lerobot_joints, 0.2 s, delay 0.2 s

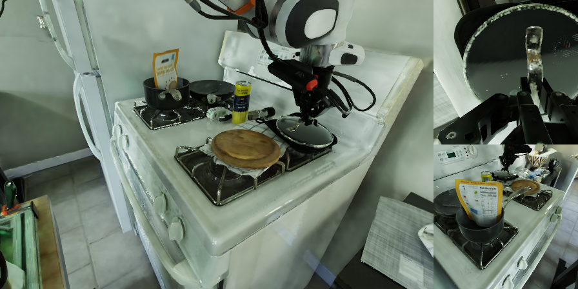R joints -11 36 2 -77 3 126 6, 776 -113 93, 23 3 -97, 28 96 9, 16. Camera 227 -390 341, 53 66 -53, 79 -61 4
{"j1.pos": -11.0, "j2.pos": 36.0, "j3.pos": 2.3, "j4.pos": -76.9, "j5.pos": 2.5, "j6.pos": 125.6, "j7.pos": 5.6, "grip.pos": 19}

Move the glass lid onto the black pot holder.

{"j1.pos": -12.5, "j2.pos": 36.8, "j3.pos": 3.8, "j4.pos": -75.3, "j5.pos": 5.1, "j6.pos": 124.7, "j7.pos": 3.1, "grip.pos": 0}
